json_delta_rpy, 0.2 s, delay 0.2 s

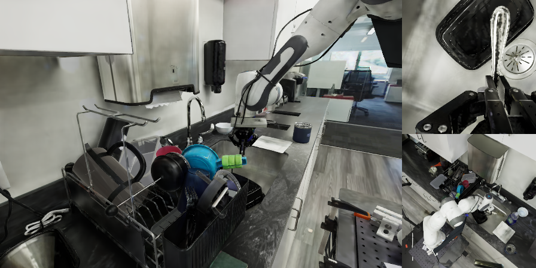R 567 -192 62, 0 -1 -100, 90 45 0, 11. Camera 256 568 437, 54 -77 -34, -82 -57 -1

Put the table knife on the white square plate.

{"arm": {"position": {"x": -12.3, "y": -48.1, "z": -0.5}, "rotation": {"roll": -0.2, "pitch": -0.1, "yaw": -5.5}, "grip": 0.00}}
